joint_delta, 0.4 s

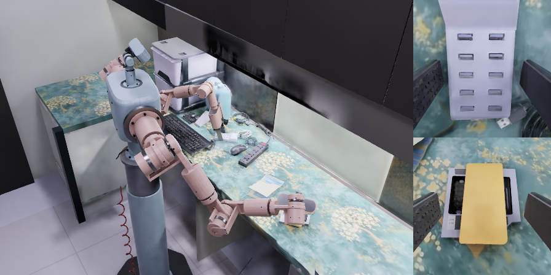R joints -65 68 131 -78 41 108 -79, 561 -482 89, 43 47 -77, 74 -67 1, 81. L joints -122 -84 133 -91 -25 95 -12, 533 251 25, 21 -15 -97, -56 -83 1, 73. Camera -258 -1453 1292, 31 76 -56, 93 -38 0

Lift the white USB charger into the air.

R495502501497498498503501 L503501501501502498501501
